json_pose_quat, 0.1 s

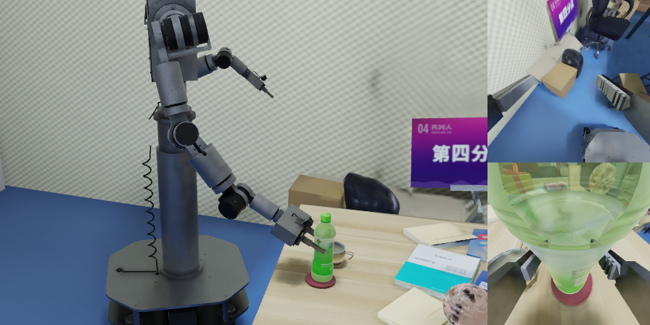R 406 -721 119, 75 -49 -44, -54 -84 0, 50. L 498 429 316, 73 0 -68, 2 -100 1, 78. Base. Camera -88 -2118 916, 17 92 -34, 98 -18 0
{"right": {"position": [0.406, -0.721, 0.119], "rotation": [0.149, 0.814, -0.240, 0.507], "gripper": 0.050}, "left": {"position": [0.498, 0.429, 0.316], "rotation": [0.002, 0.917, 0.011, 0.399], "gripper": 0.078}, "base": [0.000, 0.000, 0.000]}

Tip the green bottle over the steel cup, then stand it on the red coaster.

{"right": {"position": [0.407, -0.721, 0.117], "rotation": [0.150, 0.814, -0.240, 0.508], "gripper": 0.035}, "left": {"rotation": [0.001, 0.917, 0.011, 0.399]}}
